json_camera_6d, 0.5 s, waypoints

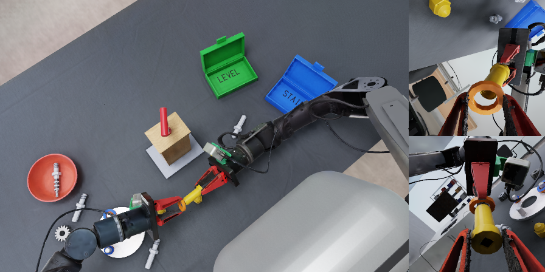R -5 135 784, -78 56 -28, -51 -30 81, 25. L -64 173 756, 85 -23 48, -5 -93 -35, 33. Camera 919, 0 -28 -96
{"right": {"position": [-0.005, 0.135, 0.784], "rotation": [-0.373, -0.770, -0.517, -0.505, -0.298, 0.810], "gripper": 0.025}, "left": {"position": [-0.064, 0.173, 0.756], "rotation": [-0.528, -0.276, 0.803, -0.051, -0.934, -0.355], "gripper": 0.033}}

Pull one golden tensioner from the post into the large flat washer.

{"right": {"position": [-0.005, 0.134, 0.784], "rotation": [-0.373, -0.770, -0.518, -0.506, -0.299, 0.809], "gripper": 0.006}, "left": {"position": [-0.061, 0.171, 0.758], "rotation": [-0.529, -0.274, 0.803, -0.052, -0.934, -0.353], "gripper": 0.020}}
